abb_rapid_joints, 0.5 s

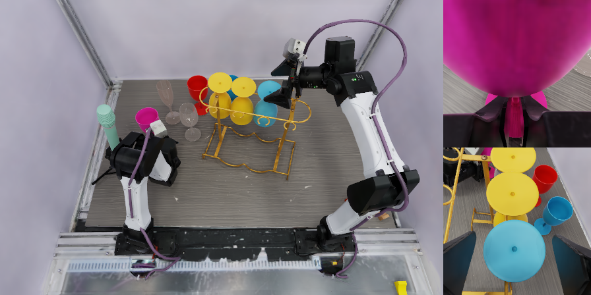R joints 9 92 105 -44 -57 -37, 371 -110 376, 31 91 -29, 95 -28 16, 87. L joints -16 119 30 79 -47 -6, 413 312 39, 84 52 -14, 52 -85 -2, 9. Camera -170 25 965, 50 2 -87, -1 -100 -2
T_ROB_R: MoveAbsJ [9.2,92.1,104.7,-44.2,-56.9,-36.9], vmax, fine, tool0;
T_ROB_R: g_MoveTo 86.6;
T_ROB_L: MoveAbsJ [-15.8,118.8,30.0,78.6,-46.7,-6.2], vmax, fine, tool0;
T_ROB_L: g_MoveTo 8.8;

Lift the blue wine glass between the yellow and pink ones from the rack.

T_ROB_R: MoveAbsJ [9.0,92.2,101.4,-42.7,-57.5,-36.6], vmax, fine, tool0;
T_ROB_R: g_MoveTo 87.0;
T_ROB_L: g_MoveTo 0.1;
